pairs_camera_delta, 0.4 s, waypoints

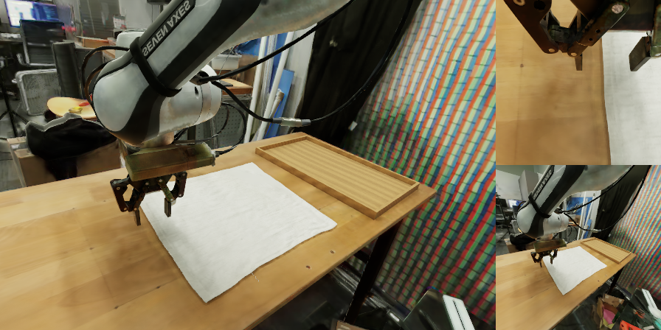R -196 105 580, -11 89 44, 81 -18 56, 55. Camera 419, 11 -89 -44

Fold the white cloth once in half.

position x=+14 y=+16 z=+8 rotation rx=+0.1 ry=-1.1 rz=-0.5 grip=-12
